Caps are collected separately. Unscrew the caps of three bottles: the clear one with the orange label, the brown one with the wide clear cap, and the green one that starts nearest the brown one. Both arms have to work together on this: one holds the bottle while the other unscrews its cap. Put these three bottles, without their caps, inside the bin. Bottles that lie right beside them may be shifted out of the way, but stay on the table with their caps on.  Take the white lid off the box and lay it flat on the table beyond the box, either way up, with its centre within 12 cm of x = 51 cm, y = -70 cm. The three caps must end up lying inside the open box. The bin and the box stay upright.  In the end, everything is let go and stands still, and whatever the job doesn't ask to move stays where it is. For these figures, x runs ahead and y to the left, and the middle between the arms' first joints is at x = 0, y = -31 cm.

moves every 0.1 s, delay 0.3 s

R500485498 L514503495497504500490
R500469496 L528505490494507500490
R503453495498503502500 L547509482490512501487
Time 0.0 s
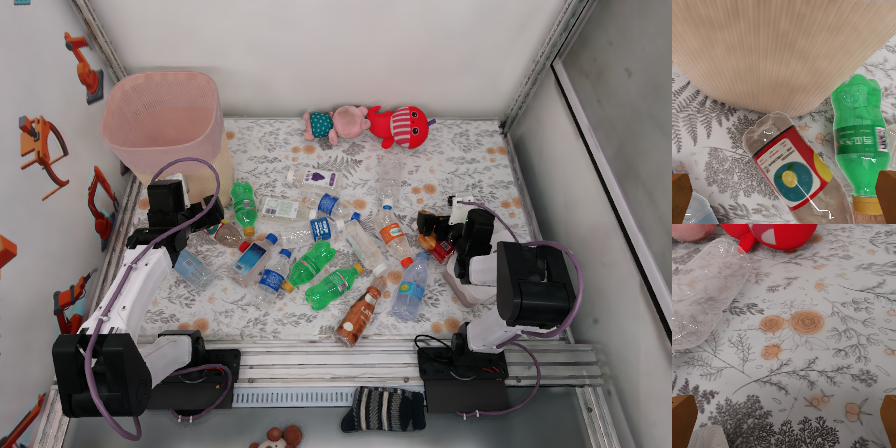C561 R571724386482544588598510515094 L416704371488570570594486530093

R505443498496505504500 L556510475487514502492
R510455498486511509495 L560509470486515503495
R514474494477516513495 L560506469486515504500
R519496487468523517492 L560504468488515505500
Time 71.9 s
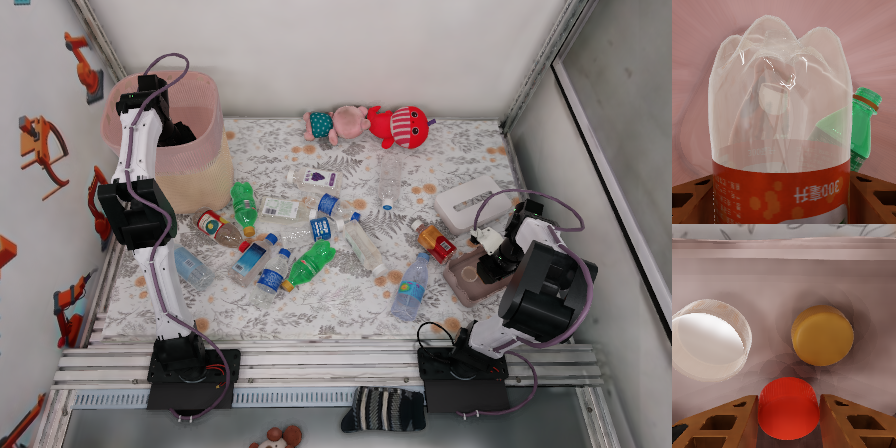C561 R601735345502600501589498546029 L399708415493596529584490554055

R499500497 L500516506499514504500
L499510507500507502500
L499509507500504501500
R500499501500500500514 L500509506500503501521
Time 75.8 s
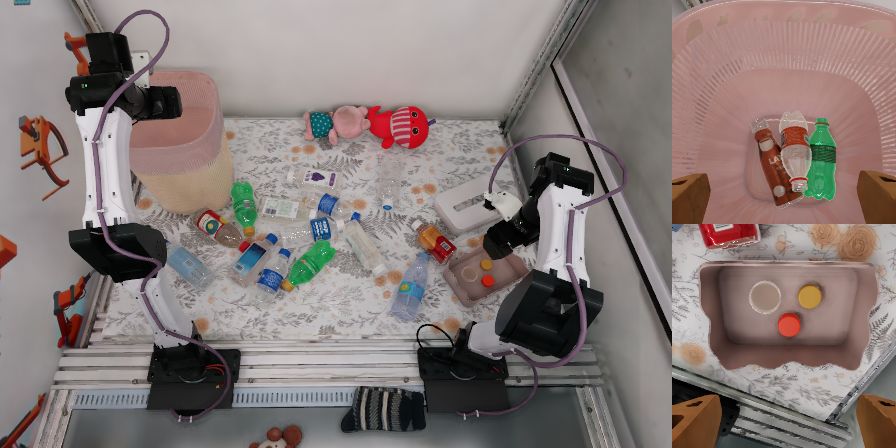C561 R596698346500600501589500546069 L401657408486573567598503518075

L504483492505500498500
L503485492504500499500
L502490495
L501498499
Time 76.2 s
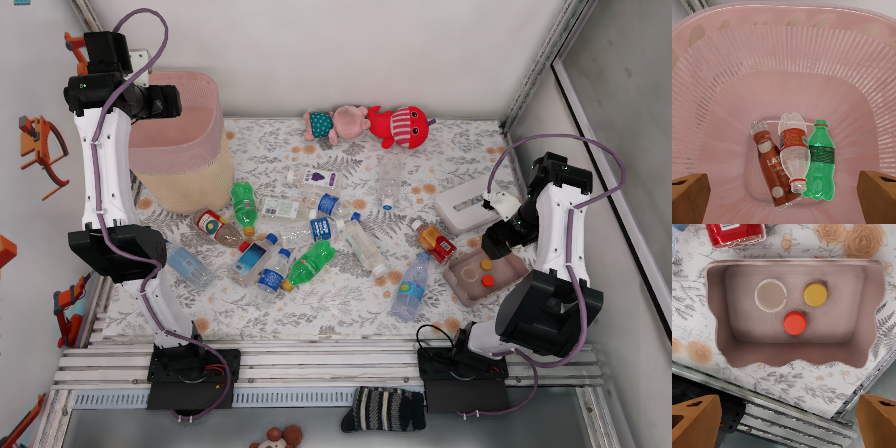C561 R595697346499600500589501545069 L401655407487573568598502517075

L500504502
L500505502
L499504502
L499503502
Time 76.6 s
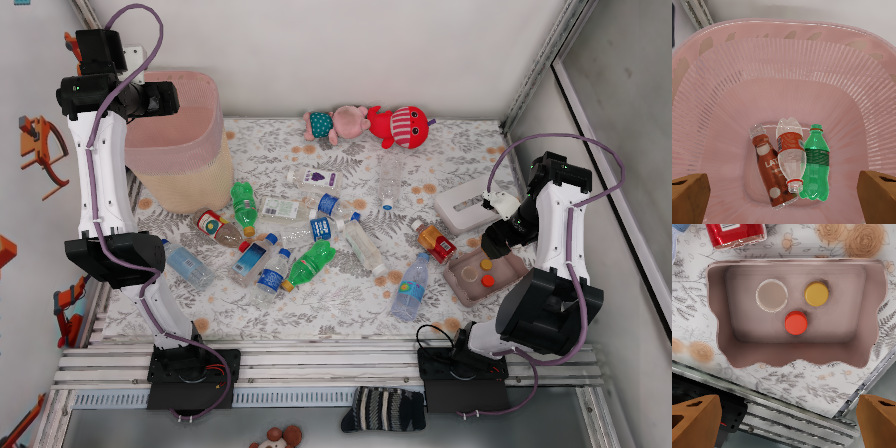C561 R595697346499600499590501545069 L402651405487570570598501518075

L499503502
L500503502
L500502502
L500502502
L499502502
L499502502
L499502502
L500502502
L500502502
L499502502
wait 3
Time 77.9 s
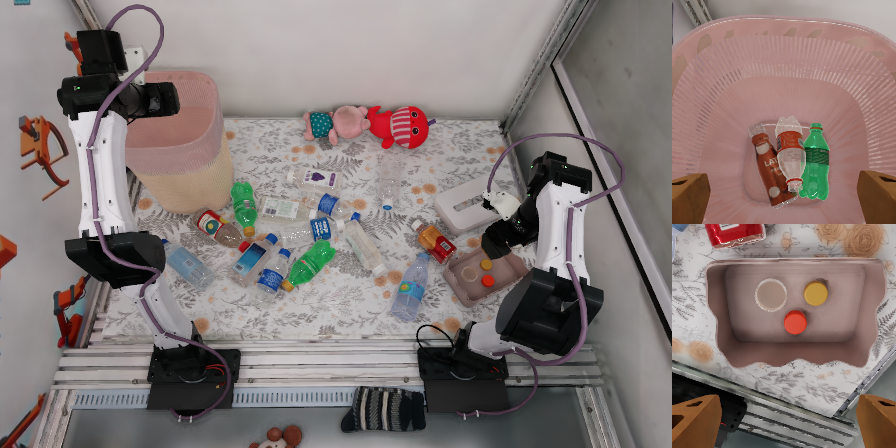C561 R595697346499600499590501545069 L402652406487571570598501518075

L500498500
L500498500
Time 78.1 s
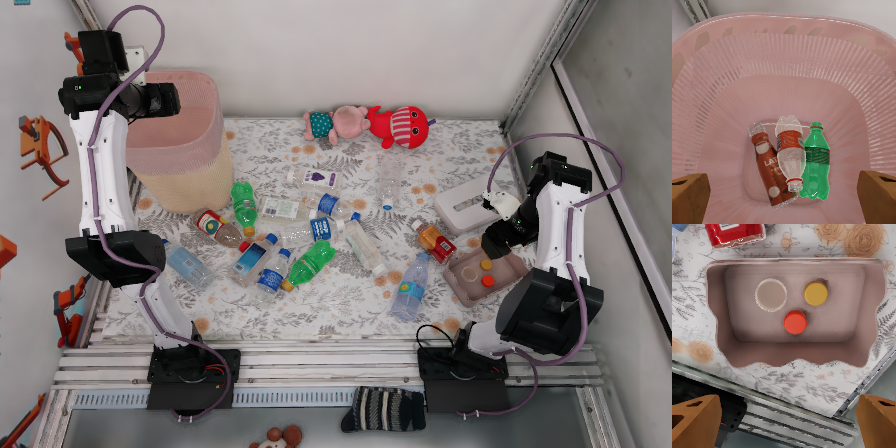C561 R595697346499600499590501545069 L402653406487571569598501518075

done
